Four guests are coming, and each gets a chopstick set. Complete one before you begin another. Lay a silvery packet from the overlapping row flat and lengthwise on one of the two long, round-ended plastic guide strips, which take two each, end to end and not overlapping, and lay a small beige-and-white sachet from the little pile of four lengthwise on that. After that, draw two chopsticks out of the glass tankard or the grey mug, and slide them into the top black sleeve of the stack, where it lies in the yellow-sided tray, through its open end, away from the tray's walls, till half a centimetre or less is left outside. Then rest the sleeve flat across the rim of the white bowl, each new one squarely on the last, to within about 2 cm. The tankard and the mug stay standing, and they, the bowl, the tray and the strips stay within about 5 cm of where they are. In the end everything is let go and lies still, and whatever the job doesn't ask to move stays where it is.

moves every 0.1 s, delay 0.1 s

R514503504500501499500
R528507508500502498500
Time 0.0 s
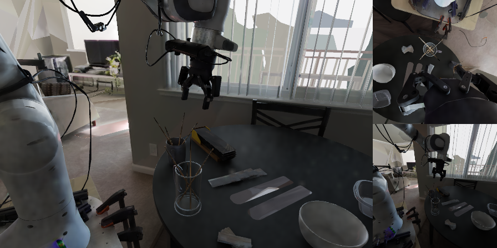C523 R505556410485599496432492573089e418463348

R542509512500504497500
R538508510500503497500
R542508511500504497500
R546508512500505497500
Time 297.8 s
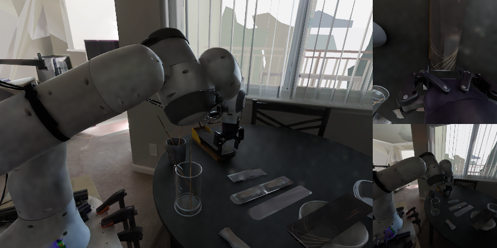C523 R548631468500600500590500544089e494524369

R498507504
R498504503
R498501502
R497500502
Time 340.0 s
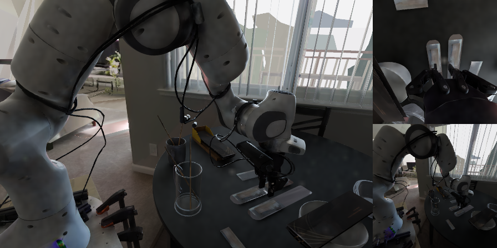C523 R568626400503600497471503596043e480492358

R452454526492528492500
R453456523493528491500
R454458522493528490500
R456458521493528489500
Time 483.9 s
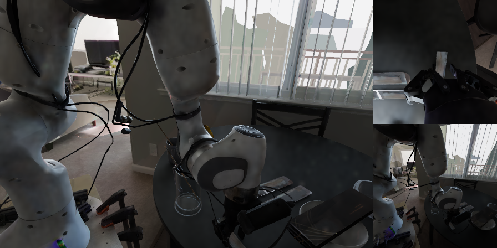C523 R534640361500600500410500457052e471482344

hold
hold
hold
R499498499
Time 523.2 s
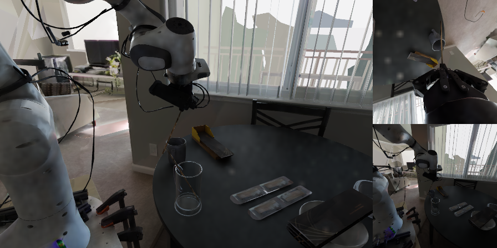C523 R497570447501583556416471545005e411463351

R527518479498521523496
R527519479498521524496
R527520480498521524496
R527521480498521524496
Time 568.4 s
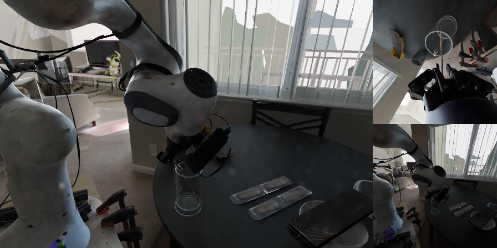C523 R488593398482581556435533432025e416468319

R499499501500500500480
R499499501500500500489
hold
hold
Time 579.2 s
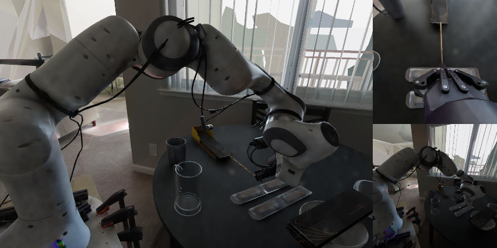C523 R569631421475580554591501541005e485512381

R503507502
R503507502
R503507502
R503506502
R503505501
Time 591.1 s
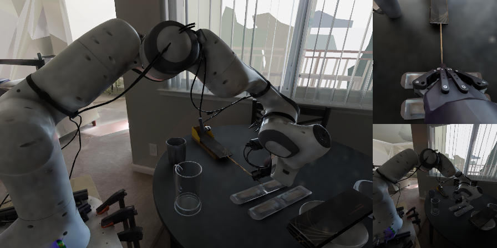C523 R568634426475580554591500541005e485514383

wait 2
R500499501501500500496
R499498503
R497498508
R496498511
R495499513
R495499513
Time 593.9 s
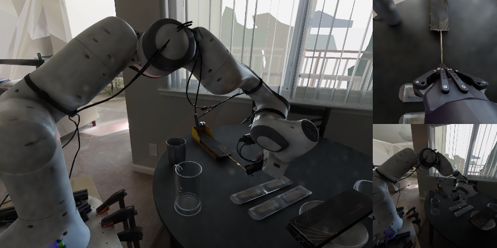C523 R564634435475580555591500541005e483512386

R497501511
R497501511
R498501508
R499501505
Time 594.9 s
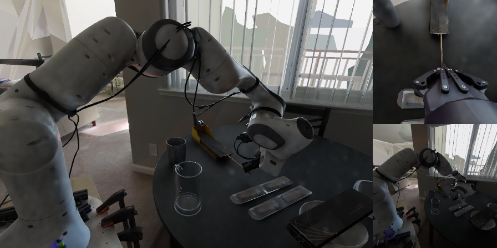C523 R563634439475580555591500542005e482512388

R496501509
R496501509
R496501509
R496501509
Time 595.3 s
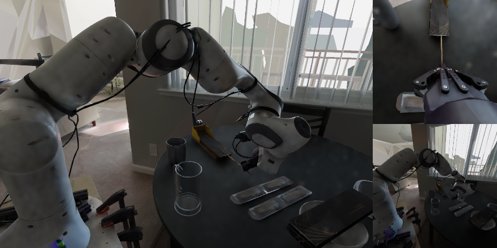C523 R562634441475580555591500542005e481512389

R495501509
R496501506
R497501503
hold
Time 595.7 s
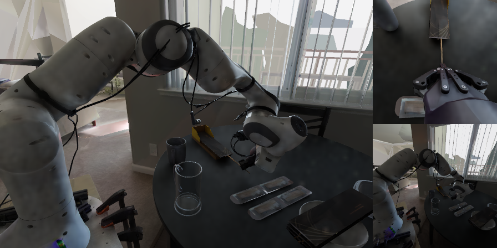C523 R560634444475580555591500542005e481512390

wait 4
R499499502
R497499504
R496500506
R495501508
R496501508
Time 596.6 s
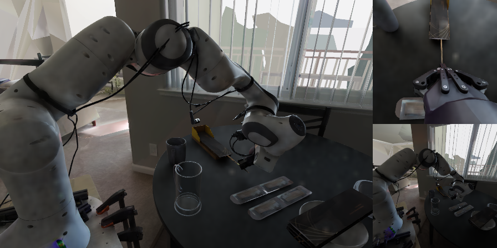C523 R560634445475580555591500542005e480512390

R496501509
R496501509
R497501508
R498500506
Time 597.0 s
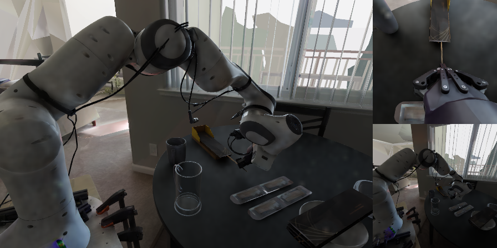C523 R558635447475580555591500542005e480512391

R499500503
hold
hold
hold
R500500500501500500520
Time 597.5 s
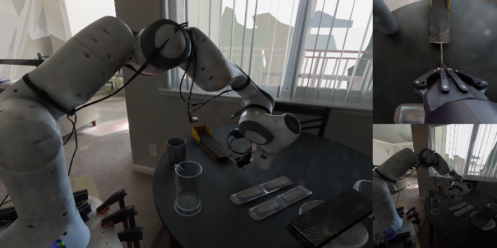C523 R558635448475580555591500542005e479512391

R500500500501500500520
R502502494494500497519
R505503487487500494515
R506503482480500492506
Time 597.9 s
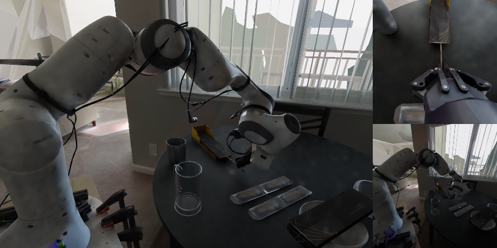C523 R559635448476581554591499541021e479512392

R505503478476499491500
R505503477474499490500
R506503475474498490500
R507504473474498490500
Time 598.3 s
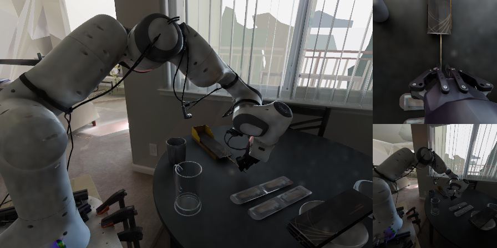C523 R561636443485592536592499540024e474510397

R508504473475499491500
R507504478481499493500
R507505480482499494500
R508506480484498494500
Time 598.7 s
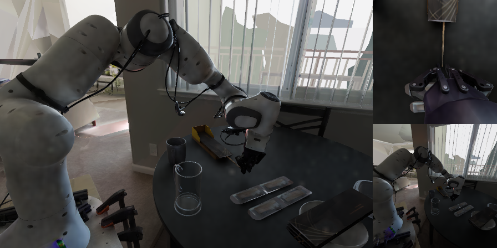C523 R562636438493598517592499540024e468509403

R510507481484498494500
R509507483485498495500
R507509489488498496500
R506510493492498497500
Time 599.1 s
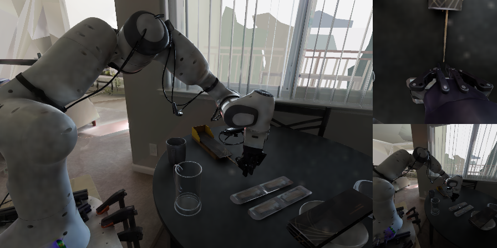C523 R563636434498600506592499540024e465510406

R506511496494498498500
R506509496495498499500
R506507496495498499500
R507504497496498499500
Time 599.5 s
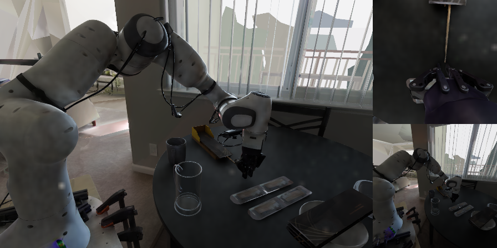C523 R563638433499600503592500540024e464512408

R507503498496498499500
R507503498496497499500
R507503498496497499500
R507503499497498499500
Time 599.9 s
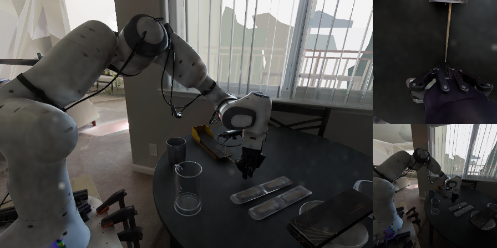C523 R563639433499600502592500540024e464512408

R506503500
R504502500
hold
hold
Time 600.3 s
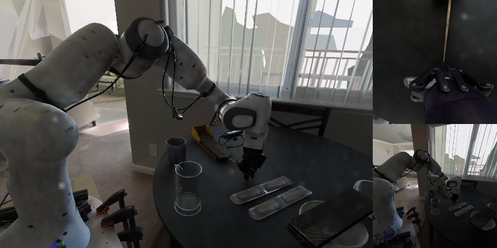C523 R565640433501600500591499541024e464514408

R498498500
R497498500
R497498500
R497498500
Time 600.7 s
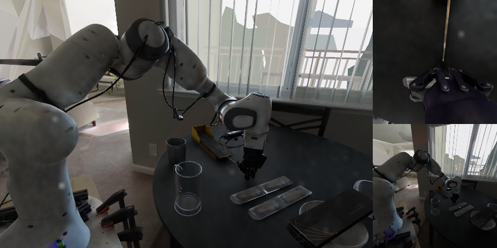C523 R565640433501600500591499541024e464515409

R497498500
R498498501
R498498501
R498498501
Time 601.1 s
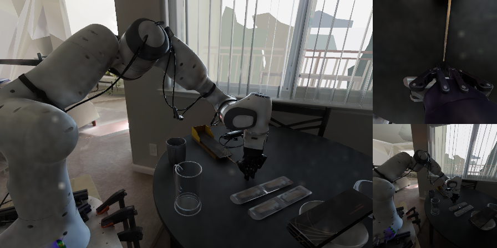C523 R565640433500600500591500541024e464515409

R499498501
R499498501
R499499500
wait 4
R497500502500499500476
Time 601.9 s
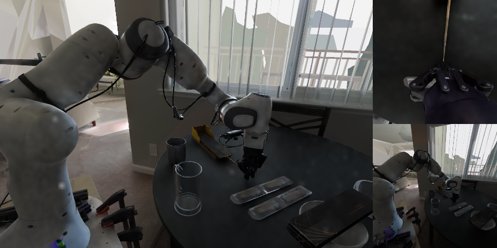C523 R565639433500600500591500541024e464514409

R496500506500499500476
R495500509500499500480
R494500512500499500489
R493500514
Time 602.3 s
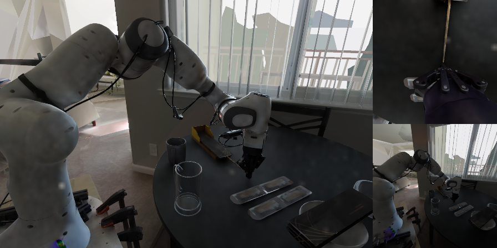C523 R564639434500600500591500542001e464514409

R492499516
R493499517
R493498517
R494499517
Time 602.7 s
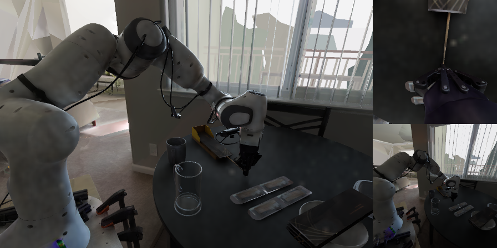C523 R562639438500600500591500542000e462514410

R494499516
R495500516
R495500517
R496500517
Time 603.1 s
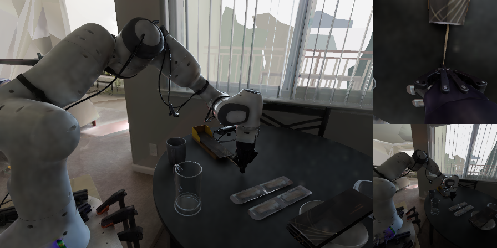C523 R560638442500600500591500542000e461514411

R496501516
R498501513
R498502512
R499502511
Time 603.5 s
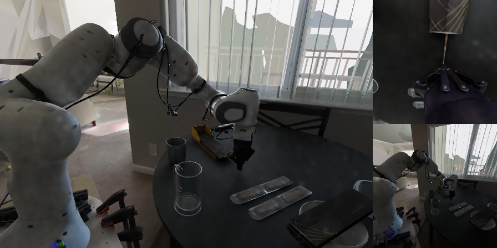C523 R558638446500600500591500542000e459514412

R499503510
R500503510
R500503509
R501503507
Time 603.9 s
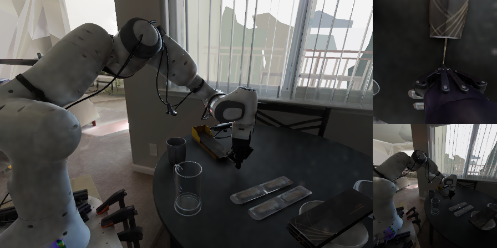C523 R557638448500600500591500542000e459514412

R502504506
R502504504
R503504503
R503504503
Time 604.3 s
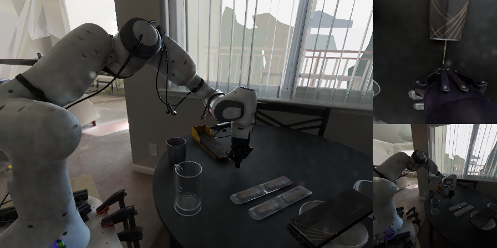C523 R556638449500600500591500542000e458514413

R503504503
R503504503
R503504502
R503504501
R502503500
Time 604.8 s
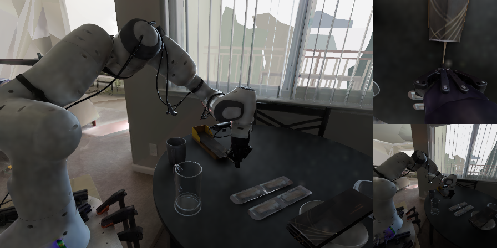C523 R556638450500600500591500542000e459515413

R502502499
R502500499
R502499499
R501499499
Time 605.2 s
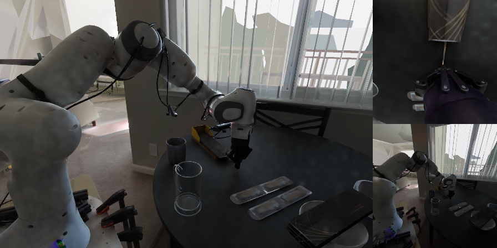C523 R557639450500600500591500542000e459516413

hold
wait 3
R498499502500502500500
R497499503500504500500
R495499508500504500500
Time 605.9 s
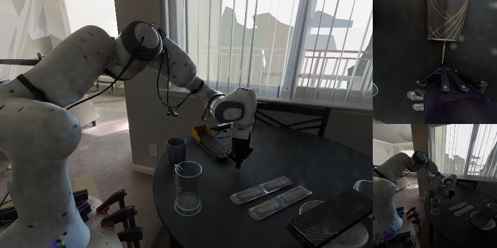C523 R557639450500600500591500541000e459516413

R493499512
R492500516
R491500517
R491501517499500500500
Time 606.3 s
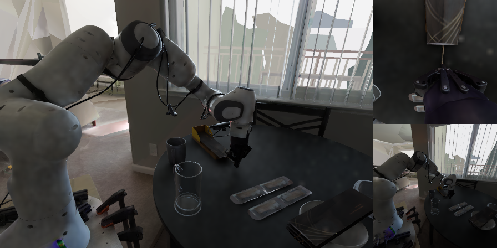C523 R556638453500600500592500539000e458516413

R492501516
R493502515499499500500
R494502515
R494502514
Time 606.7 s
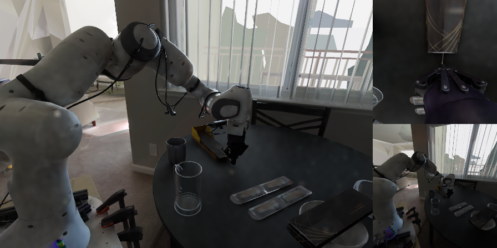C523 R553638458499600500592500540000e457516414

R494502513499499499500
R495502511
R495502510
R496502510
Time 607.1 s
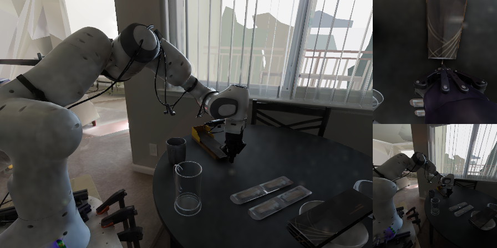C523 R552638461500600500591500540000e456517415

R496501509
R496501508
R496501508
R497502506
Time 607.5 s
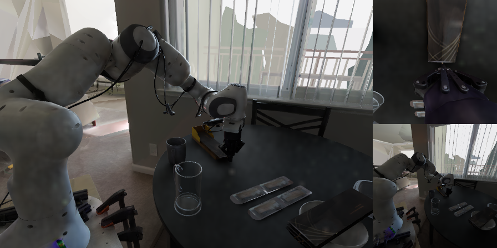C523 R551638463500600500591500541000e456518416

R498502504
R498502502
R499502501
R499501501
hold
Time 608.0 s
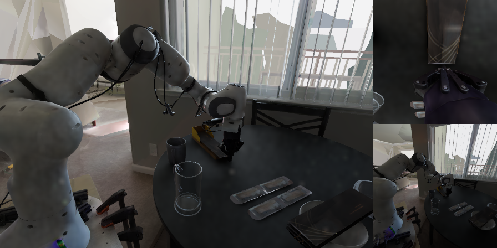C523 R550639464500600500591500541000e456518416

hold
hold
hold
R501500498
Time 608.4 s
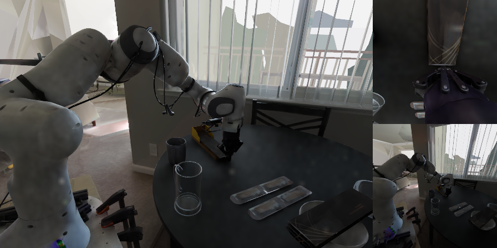C523 R550639465500600500591500541000e455518416

R501500498
hold
hold
hold
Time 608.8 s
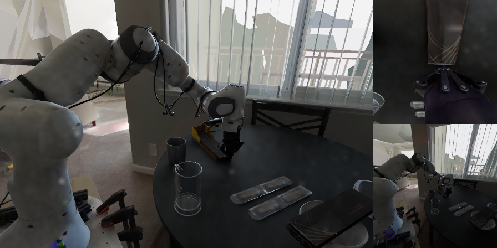C523 R550639464500600499591500541000e455519416

hold
R500497497500499500540
R502494493500499500540
R501488492500499500540
R499482492500499501540
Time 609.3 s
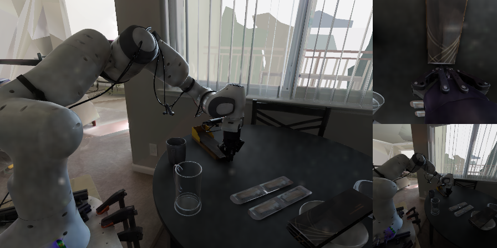C523 R551638464501600499591500540017e455518416

R494478497501499501540
R490475501501499501540
R486477509501499501540
R482481514501499502540
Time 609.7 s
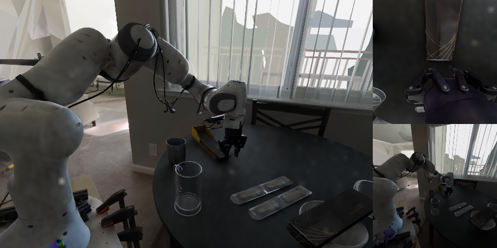C523 R552634464502600499591499541053e454517416

R481490517501500502532
R483497518501500501523
R488499512501500501514
R492504509501500501505
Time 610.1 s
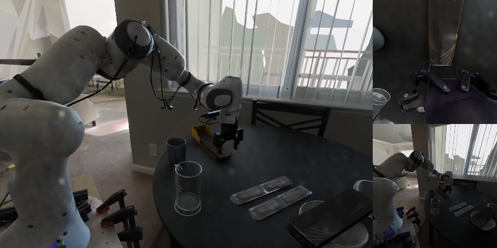C523 R548632469501600499591499541087e452516417

R495508506
R497510505
R499512504
R500512505
